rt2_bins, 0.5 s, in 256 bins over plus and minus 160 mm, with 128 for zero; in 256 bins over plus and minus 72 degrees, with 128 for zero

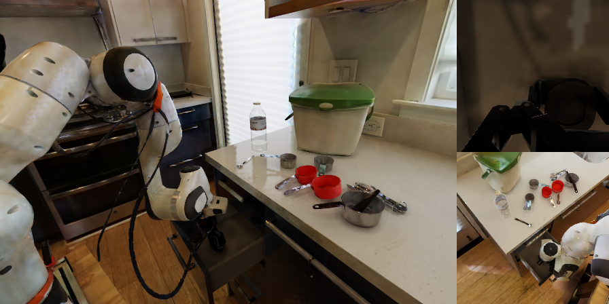R 485 47 -292, 8 -11 -99, 18 98 -10, 63. Camera 85 -458 386, 65 64 -41, 67 -73 -8

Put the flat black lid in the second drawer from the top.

0 128 128 128 128 128 128 188
